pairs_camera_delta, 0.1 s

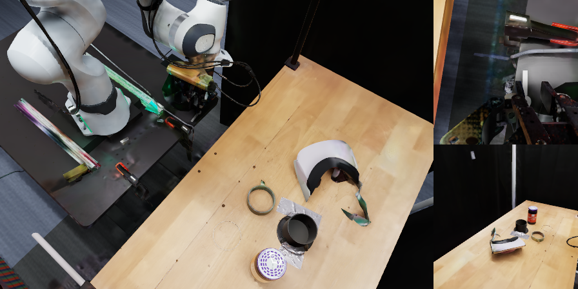R -74 -127 942, -19 71 68, -87 -44 23, 26. Camera 807, 1 -47 -88

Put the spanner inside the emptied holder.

position x=-2 y=+9 z=+13 rotation rx=+0.3 ry=+0.5 rz=+0.7 grip=+1
